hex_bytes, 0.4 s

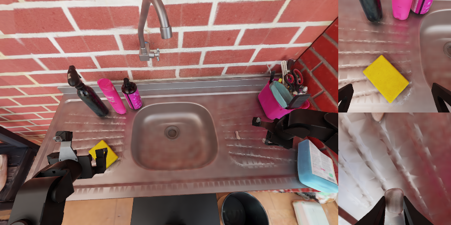R 403 548 185, 2 100 -2, 49 1 87, 22. L -266 446 115, -4 74 67, 100 -1 6, 99. Base. Camera 598, -1 86 51, 100 1 0

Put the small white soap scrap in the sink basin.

D855AE7F3849845A99E47800800800800800800023800800800
